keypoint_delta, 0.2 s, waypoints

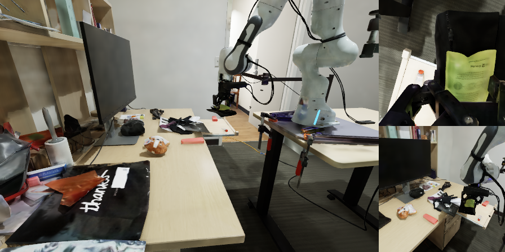R 204 281 1037, 1 100 1, -91 1 -42, 66. Camera 397, 0 35 94, 100 0 0

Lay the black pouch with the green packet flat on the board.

R486520584464500474532498520
